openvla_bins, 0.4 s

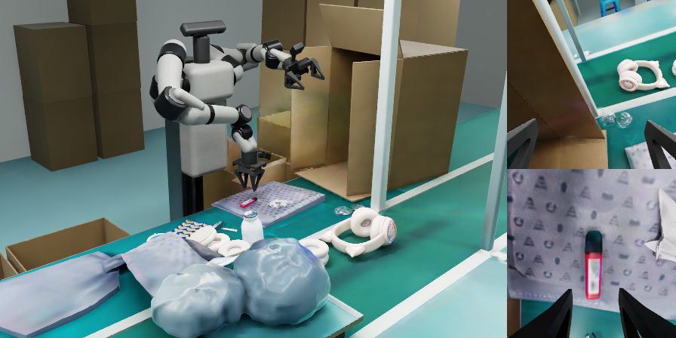R -13 61 1988, 1 94 34, 83 18 -53, 39. L 206 -306 2016, 59 59 -55, -81 44 -39, 89. Camera 818, 0 -94 -34

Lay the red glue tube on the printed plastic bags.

122 95 95 128 129 128 113 128 128 128 128 128 128 253
